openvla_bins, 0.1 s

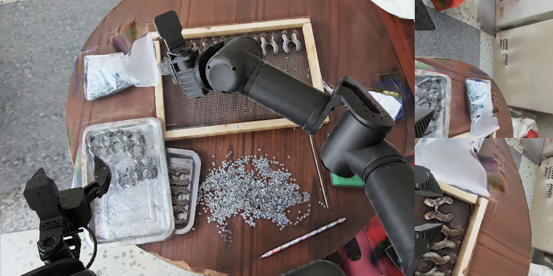R -81 -197 1084, -23 -24 94, 90 -42 11, 44. L -294 51 918, -20 -58 79, 97 -22 9, 108. Camera 1031, 0 -30 -96

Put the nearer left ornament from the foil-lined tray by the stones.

132 134 117 128 128 128 166 128 128 128 128 128 128 255
